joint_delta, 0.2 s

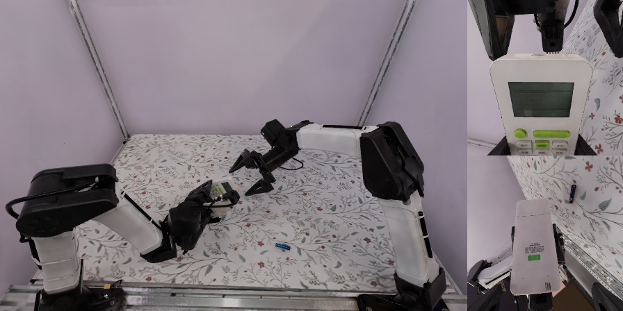R joints 35 126 100 -46 -66 48, 290 -5 156, -42 82 -38, -26 -51 -82, 88. L joints -65 110 34 68 -49 52, 283 79 124, 95 -29 -9, -22 -48 -85, 55. Camera -175 -5 653, 76 3 -65, 3 -100 -2

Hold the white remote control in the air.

R516481468601514559499 L500500500499500500475
